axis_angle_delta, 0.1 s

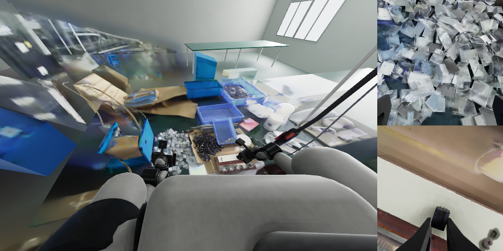R 401 -282 39, 29 24 -93, 54 -84 -5, 13. L 387 191 104, 76 -7 -65, -9 -100 0, 89. Base. Camera 62 60 694, 70 0 -72, 0 -100 0

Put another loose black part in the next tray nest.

right position: 0.1 0.1 0.2; rotation: 0.98 -0.21 -0.04 0.2; gripper: 0.7
left position: 0.0 0.0 0.0
base: 0.0 0.0 0.0
